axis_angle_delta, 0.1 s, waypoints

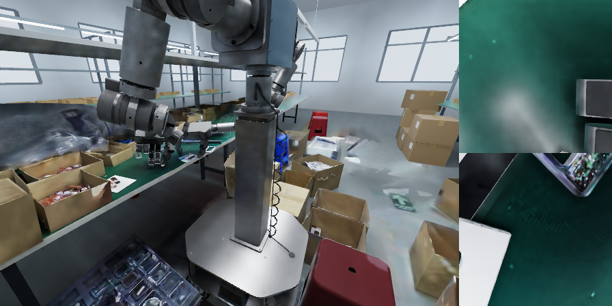R 361 -12 27, 7 -1 -100, -98 19 -7, 94, tips -105 -27 157, -159 -126 151, -137 -148 153, -52 -80 42, -35 -101 42. L 419 182 25, -30 33 -90, 95 14 -26, 33, tips -108 58 140, -111 91 139, -87 108 141, -47 84 40, -29 104 39. Camera -275 735 401, 45 -81 -37, -88 -48 0

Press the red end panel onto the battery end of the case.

right position: 0.0 0.0 -0.4; rotation: 0.11 0.71 0.70 0.5; gripper: 9.1; thumb: 0.0 0.1 0.0; index: 0.0 0.0 0.0; middle: 0.0 0.0 0.0; ring: 0.0 0.0 -0.1; little: 0.0 0.0 0.0
left position: -1.4 -0.6 -0.4; rotation: 0.07 -0.01 1.00 1.2; gripper: 3.1; thumb: 0.0 0.0 0.0; index: 0.1 -0.1 -0.1; ring: 0.0 0.0 -0.1; little: 0.0 0.0 0.0
